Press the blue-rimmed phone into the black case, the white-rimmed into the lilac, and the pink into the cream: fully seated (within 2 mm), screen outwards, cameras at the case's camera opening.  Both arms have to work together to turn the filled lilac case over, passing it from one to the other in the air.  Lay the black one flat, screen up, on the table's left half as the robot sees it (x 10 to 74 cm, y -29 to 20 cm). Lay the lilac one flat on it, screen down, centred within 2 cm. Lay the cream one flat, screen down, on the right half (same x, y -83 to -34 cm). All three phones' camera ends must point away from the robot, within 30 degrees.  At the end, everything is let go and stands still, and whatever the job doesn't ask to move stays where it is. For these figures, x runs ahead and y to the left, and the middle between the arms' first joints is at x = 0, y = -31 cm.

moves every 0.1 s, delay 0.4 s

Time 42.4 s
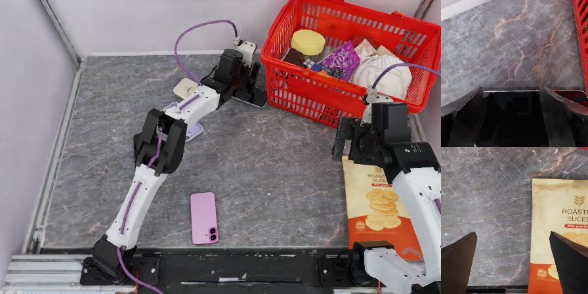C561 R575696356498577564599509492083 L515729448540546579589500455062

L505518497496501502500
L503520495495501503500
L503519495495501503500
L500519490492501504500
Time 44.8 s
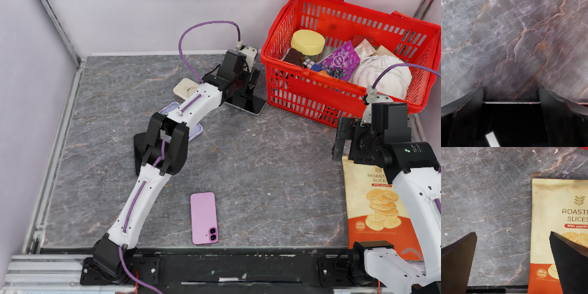C561 R575696356498577564599509492083 L512737442535563569589500454062

L496512482492501504500
L497511485493501503500
L498511487494501503500
L499511490495501503500
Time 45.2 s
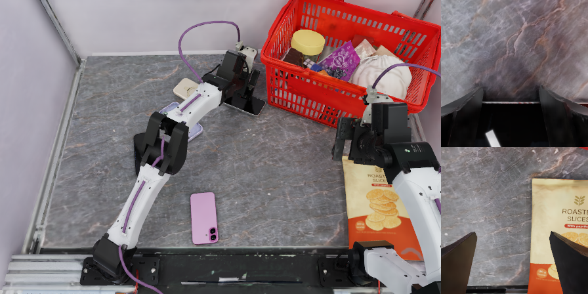C561 R575696356498577564599509492083 L511737441534565568589500455062

L499510492496501502500
L499509494497501502500
L500509495497501501500
L500508496
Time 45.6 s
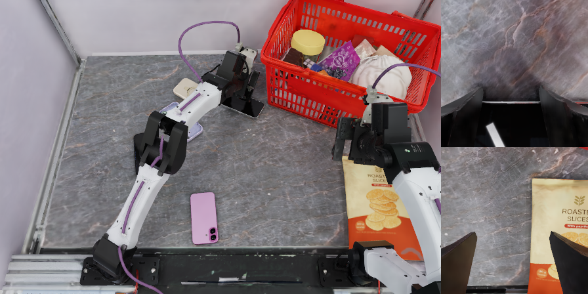C561 R575696356498577564599509492083 L511737439534567566589500454062

L500508496
L499507487495501502495
L498506479493501503495
L495504469491501505500
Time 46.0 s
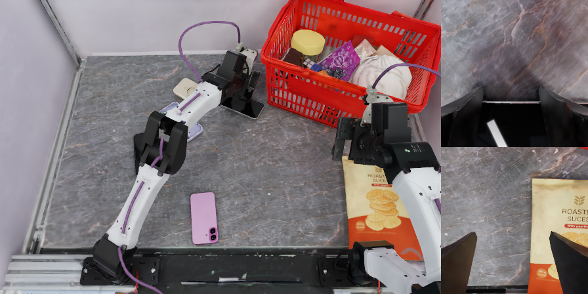C561 R575696356498577564599509492083 L511737438533568565589500454062

L492501465491500505500
L489500464491500505500
L487499464492499505500
L487499466494499504500
L487498467495499503500
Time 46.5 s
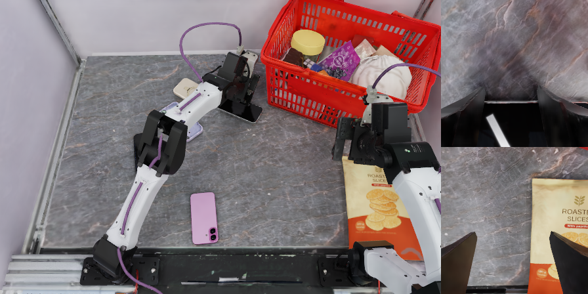C561 R575696356498577564599509492083 L510738431532573560588500453057

L490498468496503503500
L493498470497507503500
L494498472498511503500
L495497472499514502500
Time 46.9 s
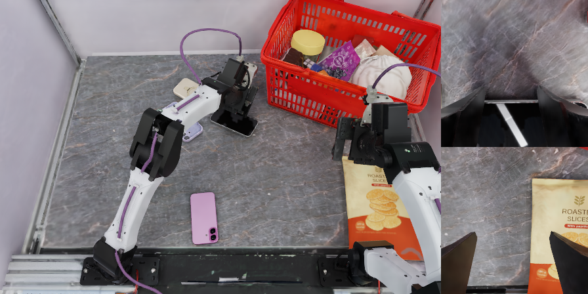C561 R575696356498577564599509492083 L506738417529581551588499452057

L495497473500514502500
L495497475500514501500
L497497481501513501500
L497497485502512500500
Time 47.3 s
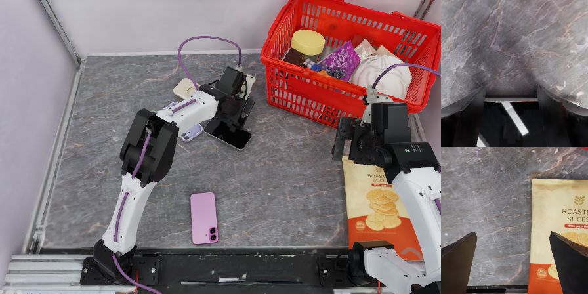C561 R575696356498577564599509492083 L503738405529585544584499446057

L499496492503510499500
L499496496503508499500
L502487503504505499500
L503478506504503498500
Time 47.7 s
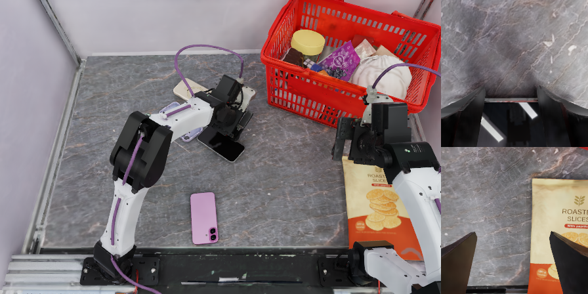C561 R575696356498577564599509492083 L501738396531588536577499436057

L504469508504502498500
L505460511505501497500
L508444517507500495500
L511429522510500493500
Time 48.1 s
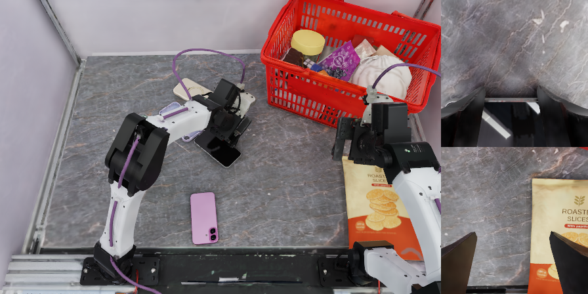C561 R575696356498577564599509492083 L499738392532589533573499432057

L509428523507485494500
L506433520504470495500
L500453516500455497509
L494473512497445500509
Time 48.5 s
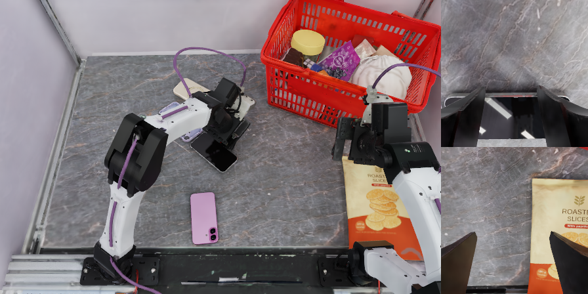C561 R575696356498577564599509492083 L497734388527593526573498431057

L489489510498438501523
L488499511500435503517
L488502512505433504512
L489500515510432505500
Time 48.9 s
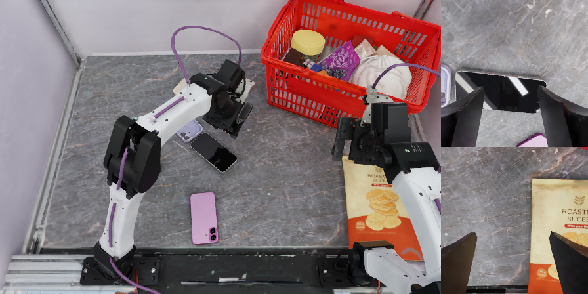C561 R575696356498577564599509492083 L498720388520594528588495453065

L490498517518432505500
L488497518523433506500
L489497519525442505500
L490497521524451505500
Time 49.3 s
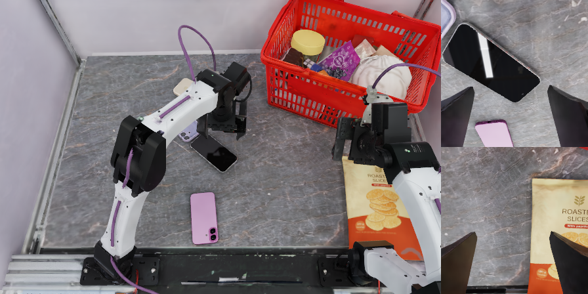C561 R575696356498577564599509492083 L494722383495597525600504508081

L497502522521466503500
L503507521518478501500
L507509520516487499500
L509510518514492499500
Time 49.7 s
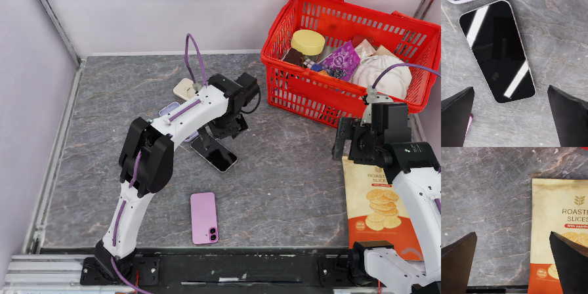C561 R575696356498577564599509492083 L491723380472592527582509557081

L510509520513494498500
L511505524514495497500
L510503526514496497500
L507502526513497498500
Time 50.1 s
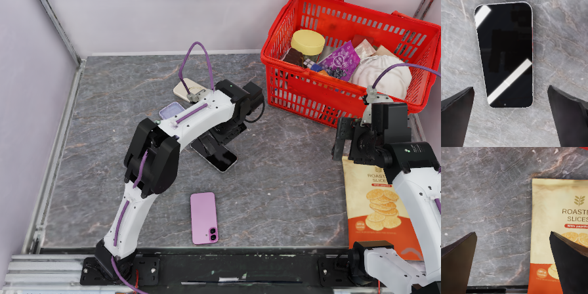C561 R575696356498577564599509492083 L491727378464590525572510569081

L507499527513497498500
L506498527512497498500
L506498526512497498500
L506498526512497498500
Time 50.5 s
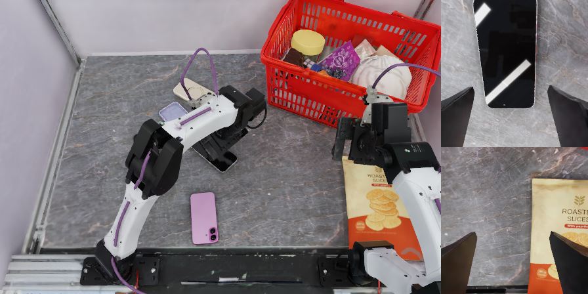C561 R575696356498577564599509492083 L492729377464589526571508570081

L506497524511498498500
L506496520509499498500
L506495515507499498500
L504495509504500498500
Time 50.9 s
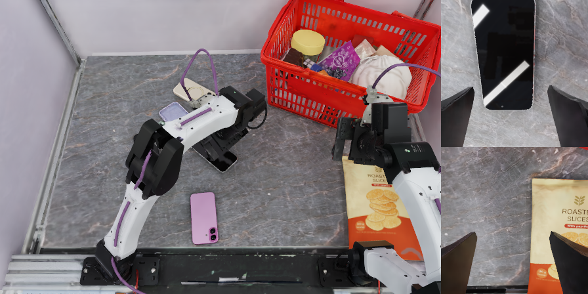C561 R575696356498577564599509492083 L492729378464589528570506571081

L502498504
hold
L499500498
L498500498
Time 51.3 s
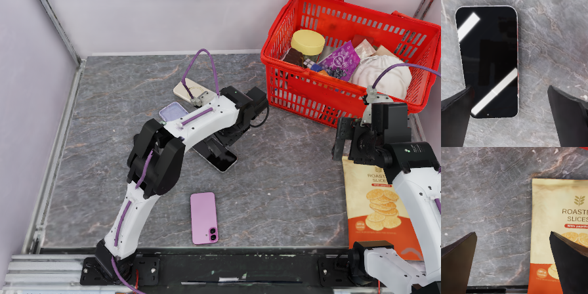C561 R575696356498577564599509492083 L494729383465587535570499572081

L498500498
L499500498
L499500498
L499500498
L499500498
L499500498
L499500498
L499500498
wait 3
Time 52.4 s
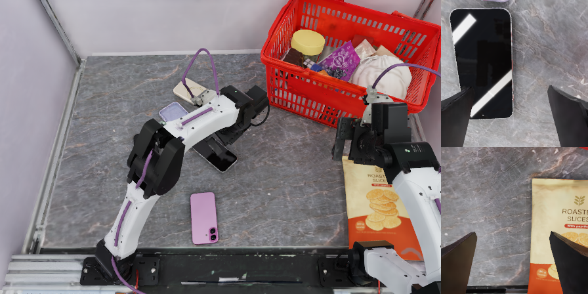C561 R575696356498577564599509492083 L494729383465586536570499572081

L500490499
L500480500
L500477500
L500480500
L490492495
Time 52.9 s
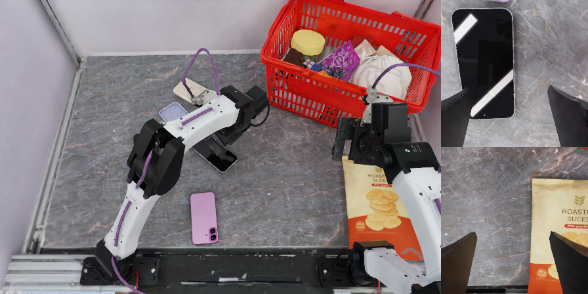C561 R575696356498577564599509492083 L494729383464587535570499572081

L482499492
L476503490
L476499493
L488497499504501496500
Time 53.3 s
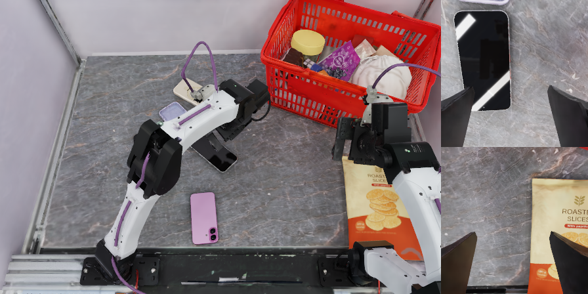C561 R575696356498577564599509492083 L494723384465587536570499571081

L498500504505501495500
L504503505505501495500
L505506504504501496500
L504502503503500497500
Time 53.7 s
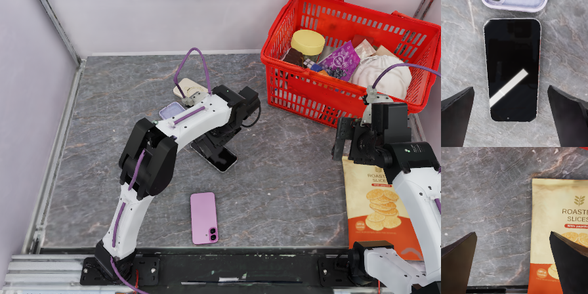C561 R575696356498577564599509492083 L485727379461587531569506572081

L504498504504500496500
L504496503503500497500
L503496502503500497500
L503495502502500497500
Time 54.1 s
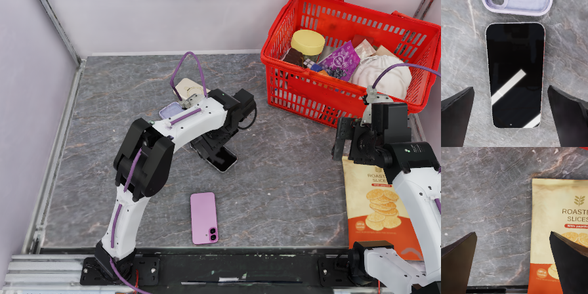C561 R575696356498577564599509492083 L485730380462587532570504571081

L503495502502500497500
L502495501502500498500
L501495501
L501495501
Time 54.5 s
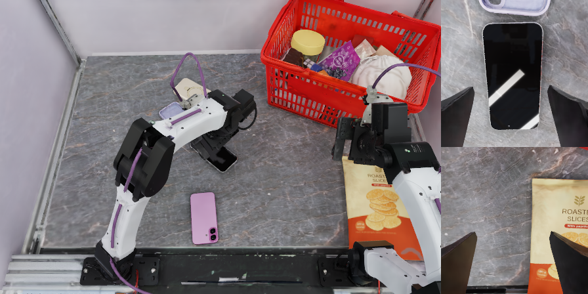C561 R575696356498577564599509492083 L485730380463587533570503571081

L501497501
hold
hold
hold
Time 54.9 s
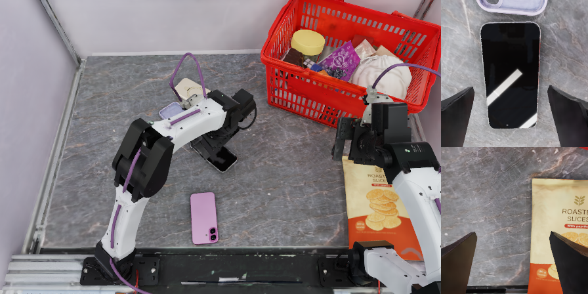C561 R575696356498577564599509492083 L486729380464587534570500571081

L500503500
L500505500
L500508499
L500511499
L499512499
L500512500
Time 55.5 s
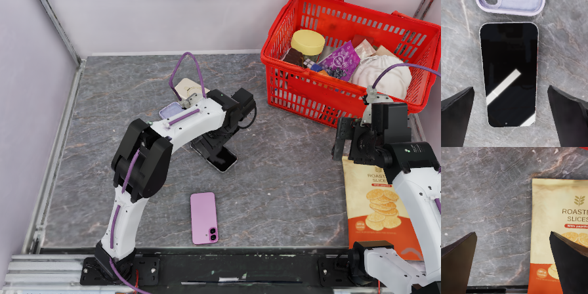C561 R575696356498577564599509492083 L486729381465587535570500571081

L500513499
L500513499
L500511499
L500508500
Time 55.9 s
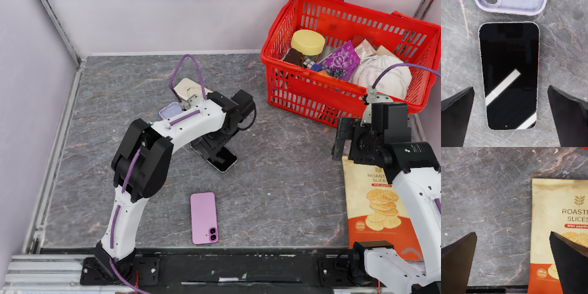C561 R575696356498577564599509492083 L486731381465587535570499571081

L500507499
L499507499
L499507498
L499507498
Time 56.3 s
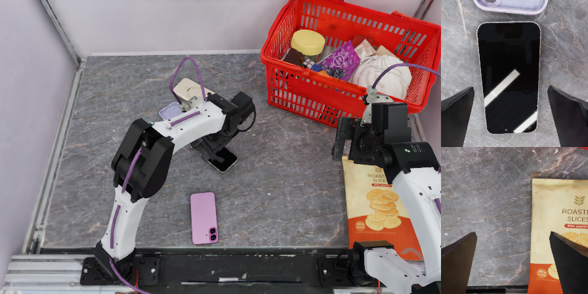C561 R575696356498577564599509492083 L486732381465587535570499571081

L499506498
L499506499
L500505499
L500504499
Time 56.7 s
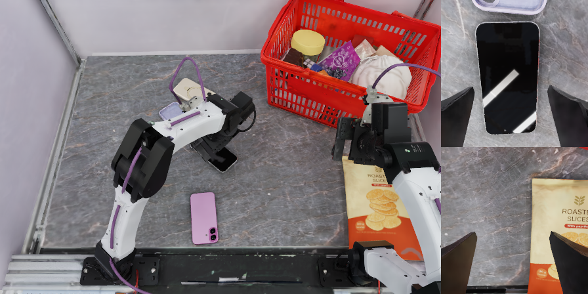C561 R575696356498577564599509492083 L486732381465587535570499571081

L500502500
hold
hold
hold
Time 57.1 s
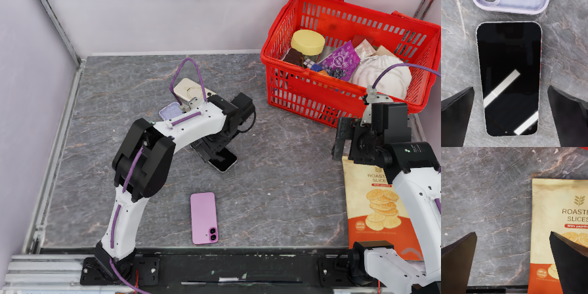C561 R575696356498577564599509492083 L486734380465587535570500571081

L500500500
L500502500
L500504500
L500506500
L500507500
L500508500
L500506500
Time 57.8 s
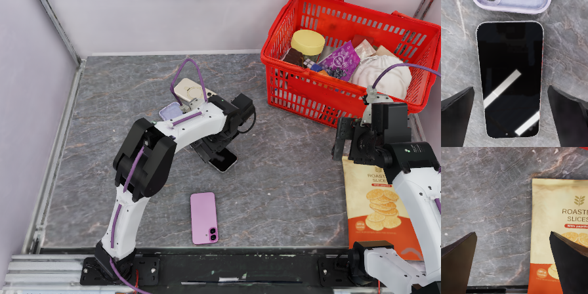C561 R575696356498577564599509492083 L486734380464587535570500571081

L500504500
L500502500
hold
hold
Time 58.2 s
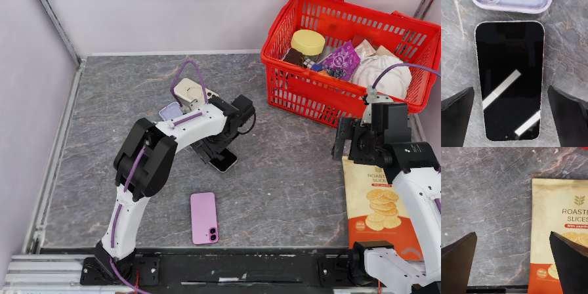C561 R575696356498577564599509492083 L486736380464587534570500571081

hold
hold
hold
hold
L500500500500500500476
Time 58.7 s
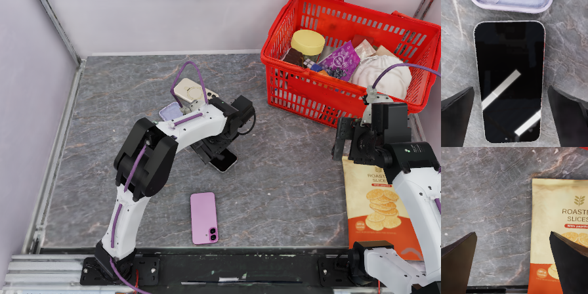C561 R575696356498577564599509492083 L486736380465587535570500571081

L500500500500500500476
L500500500500500500482
L500500500500500500487
L500500500500500500487
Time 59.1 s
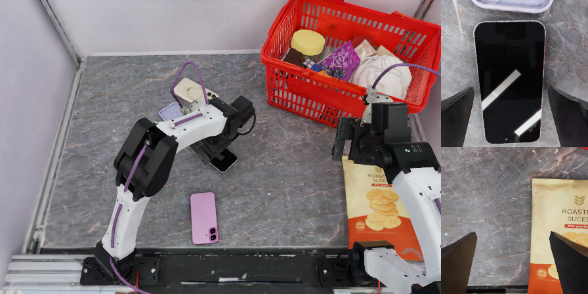C561 R575696356498577564599509492083 L486736380465587535570500571076

L500500500500500500487
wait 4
L500492500
L500483500
L500474500
L500466500
L501452502
L501441503
L486444519502502498490
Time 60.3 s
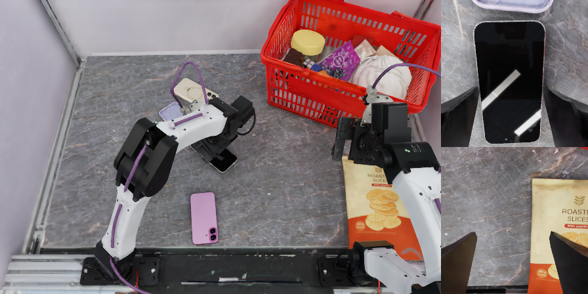C561 R575696356498577564599509492083 L485736380464587534570501571071

L471451535501504498490
L452467550501506500490
L442475562502508501490
L453483556503510502490
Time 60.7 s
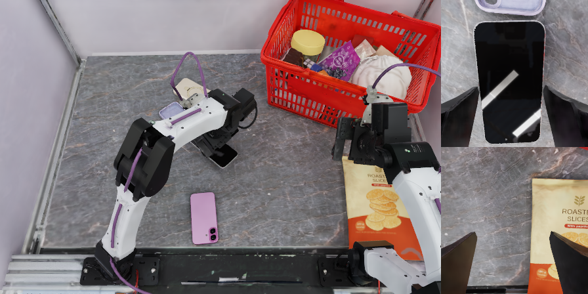C561 R575696356498577564599509492083 L487726382464587534570501571071

L470489547503511501490
L486498532503510500490
L494503522503509499490
L496504516504506498490
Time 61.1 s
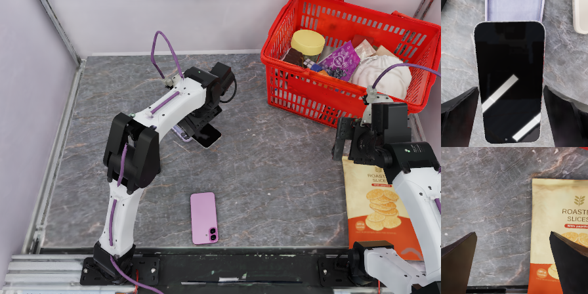C561 R575696356498577564599509492083 L469720397463587534570503571071

L494506513503504498490
L493504512503502498490
L494500513504502497490
L497497511504502497490
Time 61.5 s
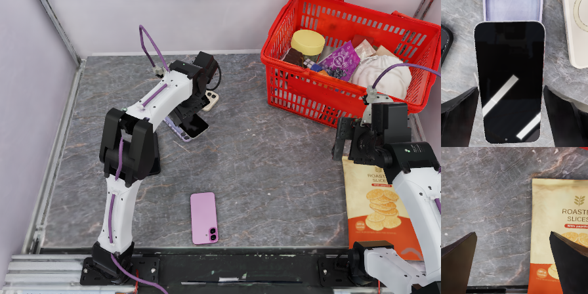C561 R575696356498577564599509492083 L465724403464586536575504565071

L499495509504502497490
L500491509504501497490
L501489509504501497490
L500489508504501497490
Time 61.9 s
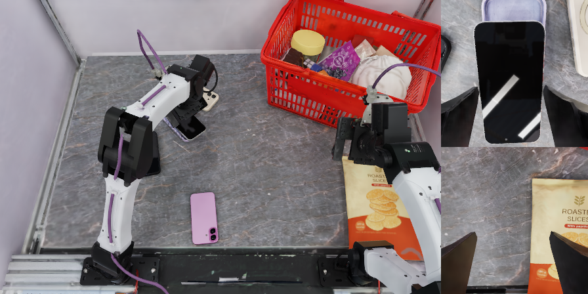C561 R575696356498577564599509492083 L463728404464586536576505565071

L500489508503501498490
L500489508503500498490
L500489506503500498490
L502489505503500498490
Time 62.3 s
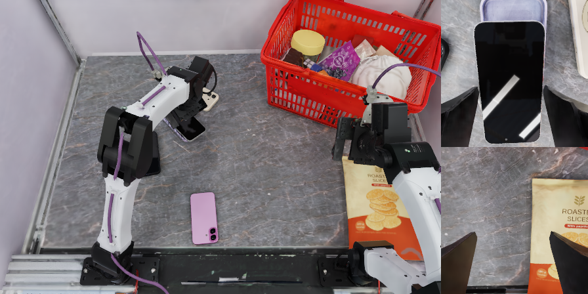C561 R575696356498577564599509492083 L463728404465586536577504564071

L503490504503500499490
L503490504
L502491503
L501493501
